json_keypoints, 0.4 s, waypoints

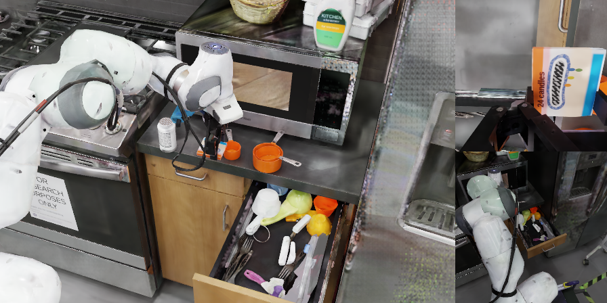R 729 -25 74, 7 4 -100, 98 18 8, 64. Camera -221 -540 981, 68 34 -65, 45 -89 0
{"arm": {"points": [720.1, -30.3, 193.4, 687.7, -32.9, 70.4, 770.0, -17.3, 77.1]}}

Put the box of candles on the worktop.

{"arm": {"points": [770.1, 39.7, 166.2, 759.7, 40.3, 44.6, 803.9, 43.0, 49.0]}}
